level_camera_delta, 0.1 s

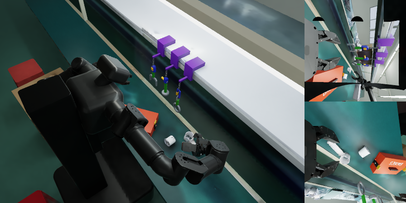R 248 1215 705, -11 82 56, 13 -55 83, 79. L -162 1099 1154, 95 27 -17, -18 0 -98, 60. Camera 1292, 0 76 65, 100 1 0

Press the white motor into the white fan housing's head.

R457492508495480472501 L500500500500500500499
